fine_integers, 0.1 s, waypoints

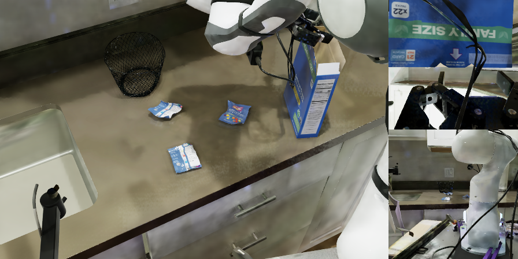R 521 -83 268, -2 -92 -39, 100 -3 1, 88. Camera -243 352 824, 66 -11 -74, -16 -99 0
52131,-8254,26849,15237,14735,-10034,8811

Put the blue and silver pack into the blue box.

52078,-8288,26907,15261,14753,-10104,8793
